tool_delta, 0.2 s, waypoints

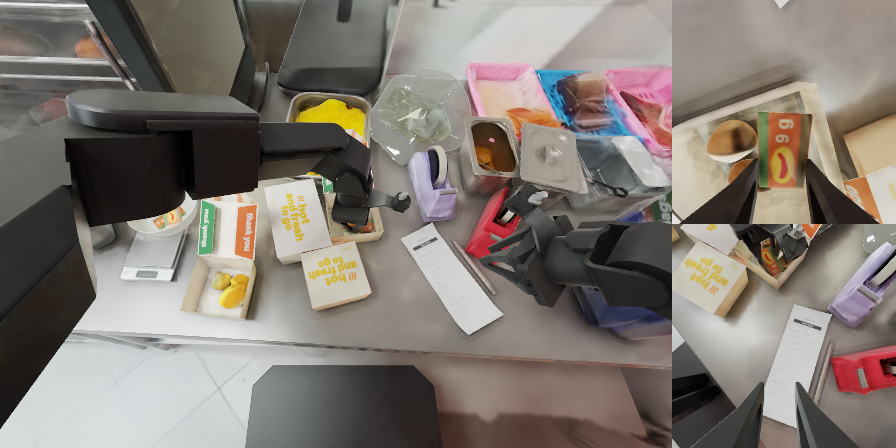R 232 406 175, -41 82 40, 70 0 71, 24. L 39 554 320, 6 100 -4, -21 -3 -98, 35. Base. Camera 595, 0 87 49, 100 0 0

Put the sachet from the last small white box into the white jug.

R500500500500500500501 L497500472500498501495
